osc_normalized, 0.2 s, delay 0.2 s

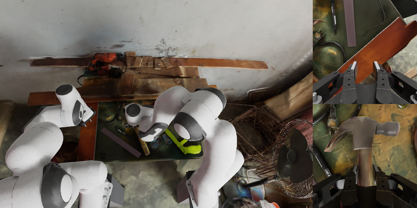R 361 84 51, 22 5 -98, 37 -93 3, 26. L 320 349 192, 1 0 -100, -78 63 0, 31. Camera -168 -15 1196, 51 -3 -86, -4 -100 2

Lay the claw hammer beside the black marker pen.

[-0.001, 0.001, -0.025, 0.000, 0.000, 0.000, 1.00, 0.000, 0.000, 0.000, 0.000, 0.000, 0.000, 0.27]
